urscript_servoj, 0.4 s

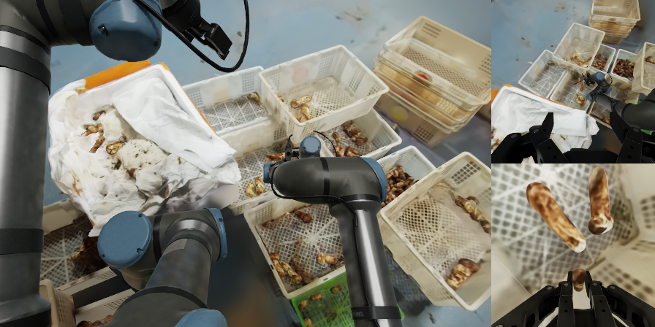R joints -53 -178 -60 -15 85 -84, 738 128 60, 28 13 -95, 82 48 31, 22. L joints -46 -55 -109 -86 72 41, 378 291 857, 48 0 -88, -2 -100 -1, 88. Camera 0 -84 1250, 42 31 -85, 59 -80 0
servoj([-0.9243, -3.1017, -1.0534, -0.2676, 1.4853, -1.4627]) # right
rq_move(190) # right
servoj([-0.7963, -0.9547, -1.9023, -1.4957, 1.2555, 0.7227]) # left
rq_move(0) # left

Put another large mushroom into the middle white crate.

servoj([-0.9260, -3.1187, -1.0393, -0.2602, 1.4899, -1.4695]) # right
rq_move(189) # right
